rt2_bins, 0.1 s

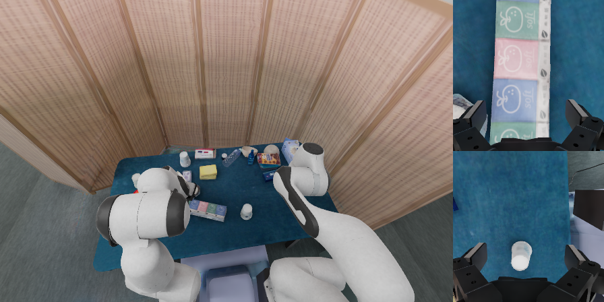R 332 -255 321, -1 2 -100, -100 2 1, 85. L 389 218 79, -7 -30 -95, -98 21 1, 85. Camera -81 59 1148, 63 -4 -78, -3 -100 3

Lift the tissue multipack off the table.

0 128 128 128 128 128 128 0 128 128 127 128 128 128 0
